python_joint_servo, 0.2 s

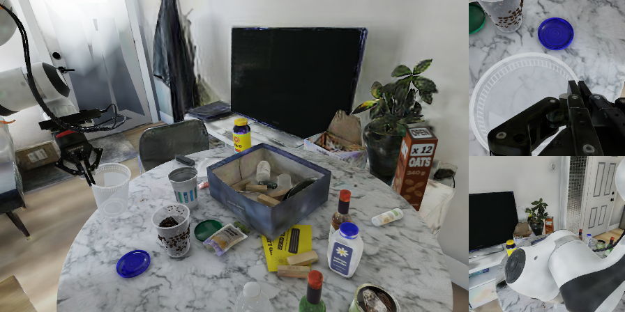R joints 31 33 20 -104 -29 99 -13, 381 320 184, -11 -60 -79, -98 20 -1, 5. Camera 157 -415 579, 67 58 -47, 63 -78 -7
arm.servo_j([0.542, 0.573, 0.348, -1.813, -0.498, 1.726, -0.233])
arm.gripper.move(0.005)

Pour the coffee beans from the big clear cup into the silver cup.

arm.servo_j([0.626, 0.685, 0.309, -1.725, -0.561, 1.630, -0.146])
arm.gripper.move(0.000)
